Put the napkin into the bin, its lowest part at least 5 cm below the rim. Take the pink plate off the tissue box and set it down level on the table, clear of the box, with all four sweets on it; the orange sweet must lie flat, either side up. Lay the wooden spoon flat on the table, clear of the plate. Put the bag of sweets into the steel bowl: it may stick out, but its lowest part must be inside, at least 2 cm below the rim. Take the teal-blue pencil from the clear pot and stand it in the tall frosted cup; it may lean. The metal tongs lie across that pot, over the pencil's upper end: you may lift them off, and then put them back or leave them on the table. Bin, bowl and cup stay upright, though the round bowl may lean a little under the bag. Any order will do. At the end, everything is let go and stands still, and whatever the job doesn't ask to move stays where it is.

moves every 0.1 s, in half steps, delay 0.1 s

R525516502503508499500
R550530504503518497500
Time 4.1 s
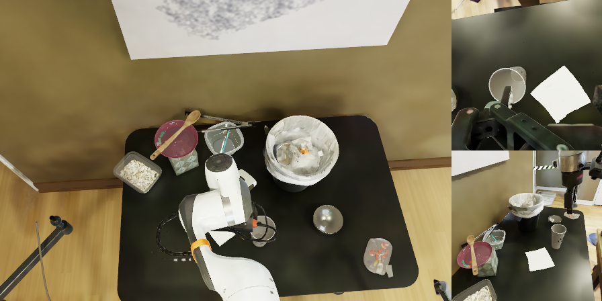C563 R513801336514598483401515506088e527710233

R561536505505522498500
R576546506506526496500
R579552508508528497500
R586558509509530495500
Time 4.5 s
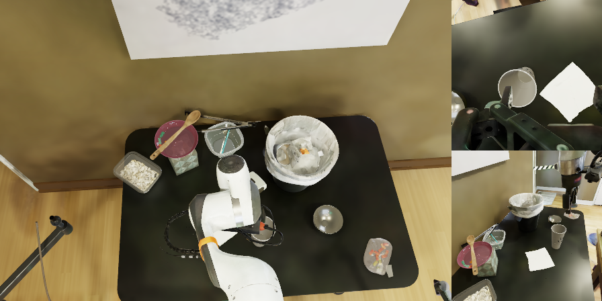C563 R520806337512598483402515516088e526710233

R569548506506524496500
R569550508506526496491
R569554512507528494491
R576560515509530495494
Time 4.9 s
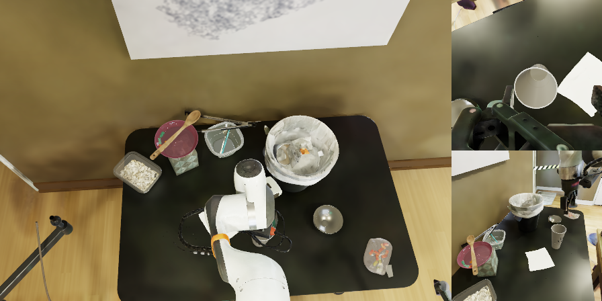C563 R530813338511598484405515529082e526710235

R565552511506524496500
R564556512506526496491
R565558515506528496491
R573564518507530494494
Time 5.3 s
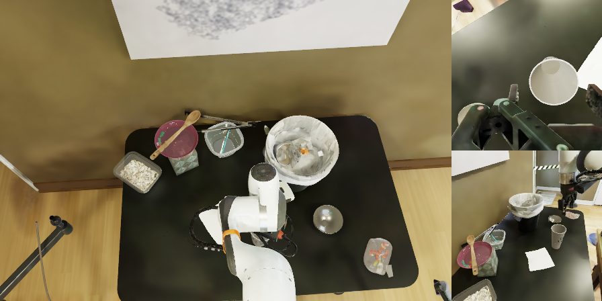C563 R539821340510599486410515541072e526709239

R562556514504524495500
R564558512504526495487
R565560515504528495487
R572564516506530496490
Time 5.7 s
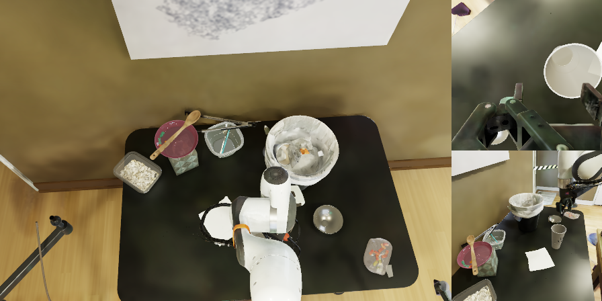C563 R548829343509599487417515553061e527708246

R561554511504524495500
R567554507503526497488
R573552503506528496488
R582554501506532496492
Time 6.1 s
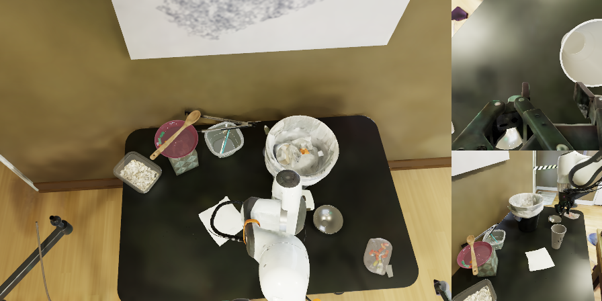C563 R557837345508599488424514564048e530708254

R571544498504526495500
R572542494503528497500
R577542494503530497500
R586542491506532496500
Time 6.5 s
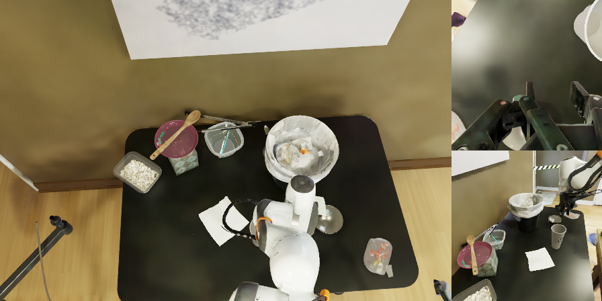C563 R567844344507599489434512574044e533708260

R577534494504526495500
R579534493503526497500
R582532492503528497500
R591534491503532497500
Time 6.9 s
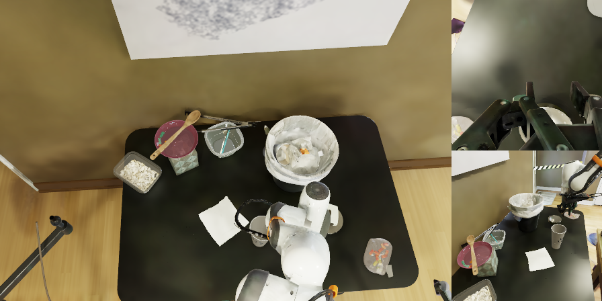C563 R578849342506599491445511583044e537709265

R577528492503526497500
R580528491503526497500
R583530490503528497500
R591530487503532497500
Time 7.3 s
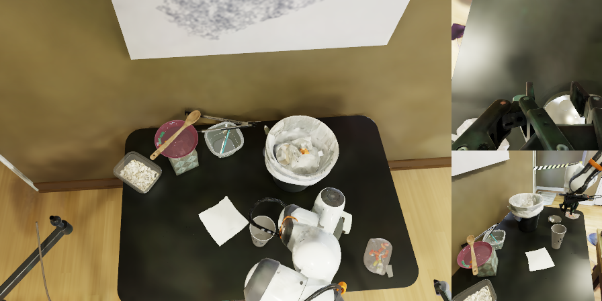C563 R589853340505600492457509590044e541710269

R579526488503526499500
R580526486503528499500
R582526487504530500500
R589528486504532500500
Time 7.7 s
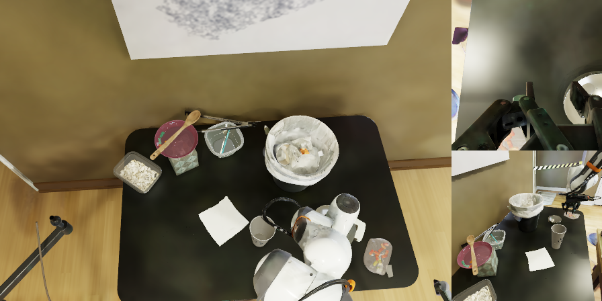C563 R601857337505600493469508595044e546712273

R576524489504526500500
R580524486504526502500
R582524485504528502500
R591526480504530502500
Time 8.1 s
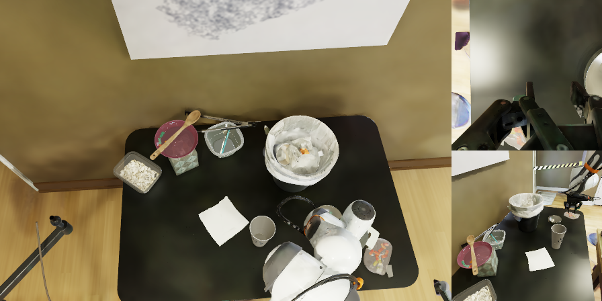C563 R612860334504600494483506598044e551714277

R579522484503524499500
R582524481503524499500
R584526482504524502500
R592526479504528502500
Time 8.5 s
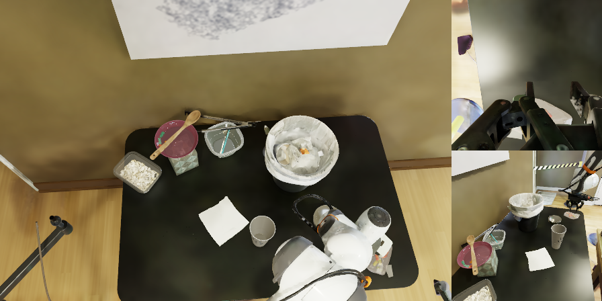C563 R623863331503600495497505600044e556717280

R580522482504522502500
R582528481504524502500
R582532481504526502500
R589536480504528502500
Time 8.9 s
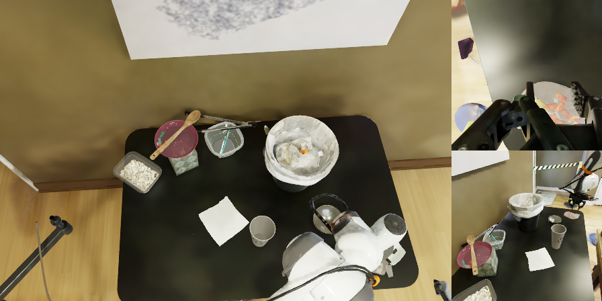C563 R635866327502600497511503599044e562721283

R577532483502522501500
R575542482502526501500
R570548484503528503500
R567552485503530503500
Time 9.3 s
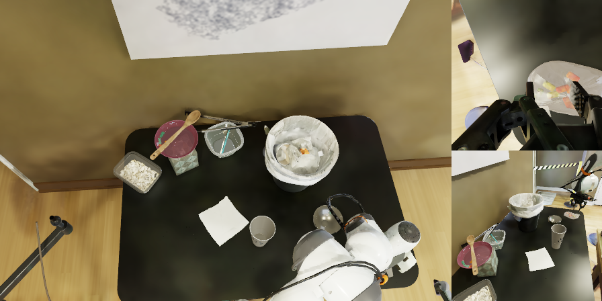C563 R645871324502600498524502597044e569726285

R559548489501526503500
R542548494501524503500
R526544500502520501500
R515540504502518501500
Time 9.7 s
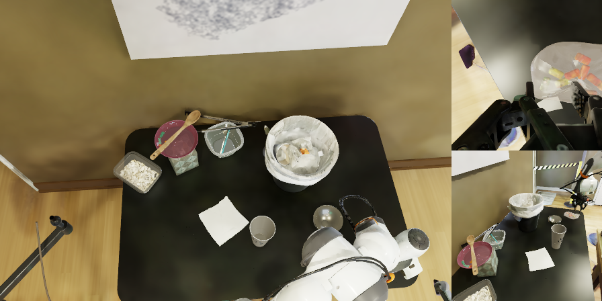C563 R652877321500600498535501594044e575731288

R512534507502514501500
R510528507502512501500
R510524507504512502500
R510522507504512500500
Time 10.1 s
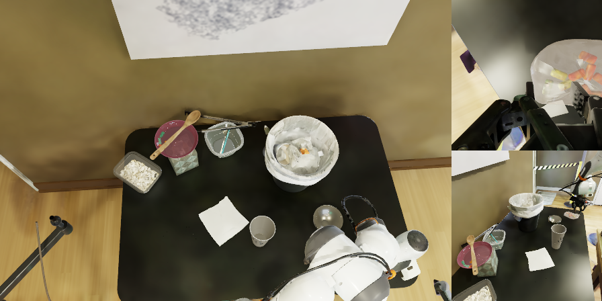C563 R653882321500600498540502591044e577735290

R511522505504510500500
R509522504503510499500
R509516504502508501500
R508510506502506501500
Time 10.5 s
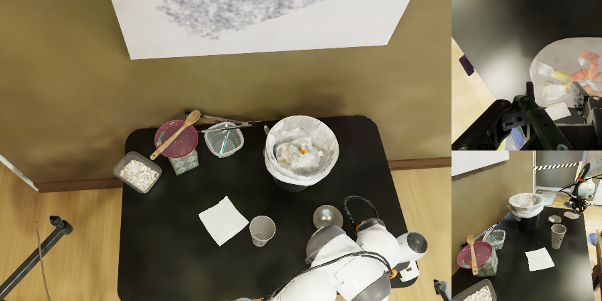C563 R654885321500600499543501590044e578736291

R508506508
R506504507
R504504506
R503504503
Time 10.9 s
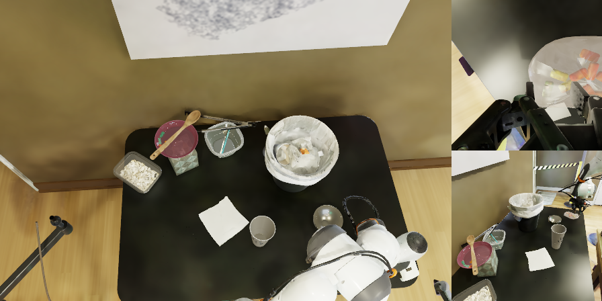C563 R654886321500600499544501590044e579737291

R503502503
hold
hold
hold
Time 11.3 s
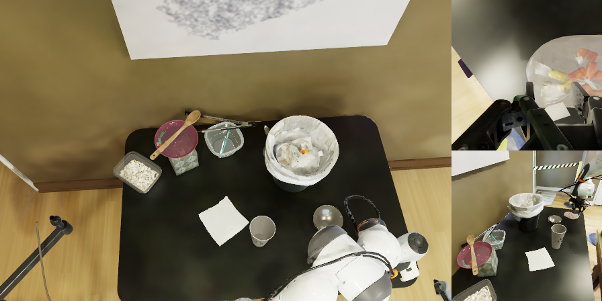C563 R655886322499600500546500589044e580738291

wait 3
R496510498
R494522498
R493532497500502500500
R494536498
R496534498
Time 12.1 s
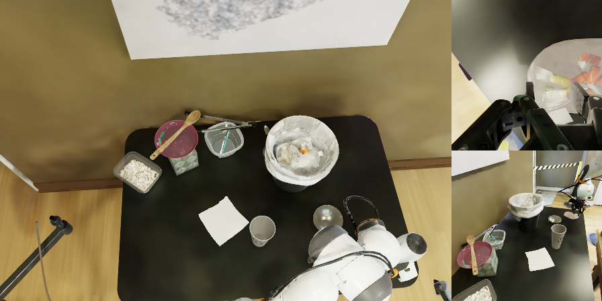C563 R653889321498600500546501589044e580739292

R498532499
R500530500
R498530499
R498530499
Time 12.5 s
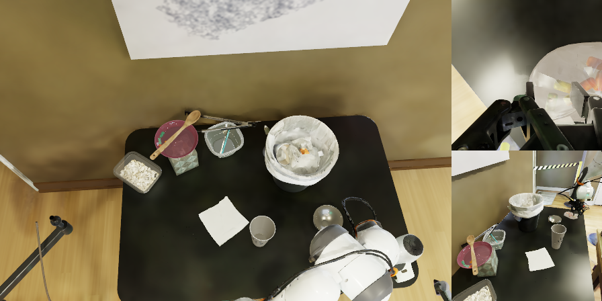C563 R653892322499600500547501588044e582741293

R498530499
R499528497
R499526497498500499460
R499526497498500499460
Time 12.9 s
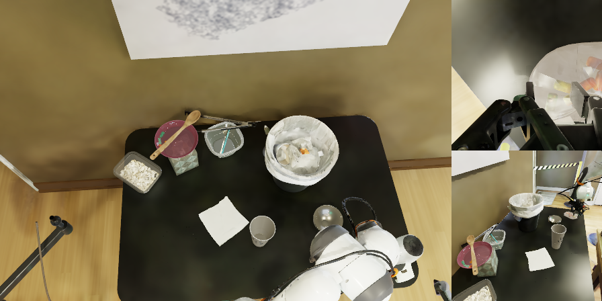C563 R653892322499600501548500588043e582741293

R497526497498498499460
R493528491498498499470
R492528488497498501480
R493524491498498499490
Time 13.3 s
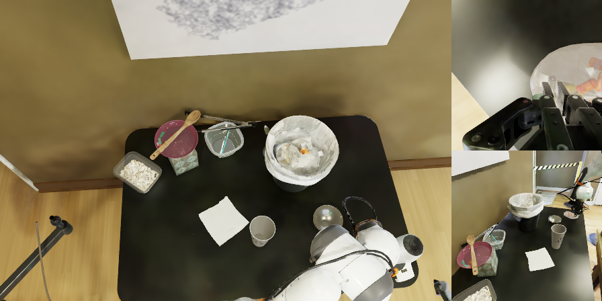C563 R653893322499600501548500588010e582741293

R493522491498498499491
R493522491498498499491
R492522492498498499491
R492522492
R500500500500500500491
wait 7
R498468499500494500491
R498434499500486500491
R496392515500476500491
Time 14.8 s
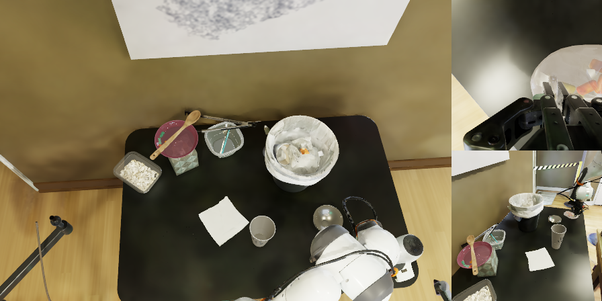C563 R654892323500600501548499588009e582741293

R491356527497468501491
R483352560497464501491
R475364587497462501491
R472402595497464501491
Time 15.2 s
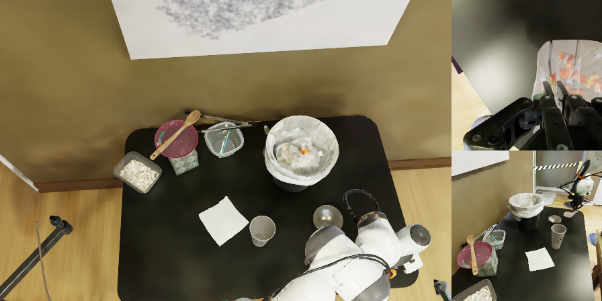C563 R655877330500600502536498593009e576734290

R476438592496468500491
R481464585496472500491
R490480554496480500491
R496482555494480499491
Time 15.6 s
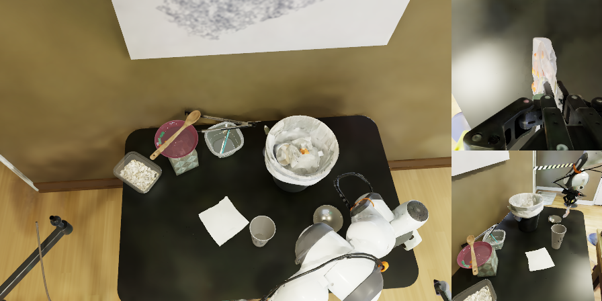C563 R650867346500600503523497597009e571731292

R498482560494480499491
R498478575494476499491
R497480562496480500491
R498478566496480500491
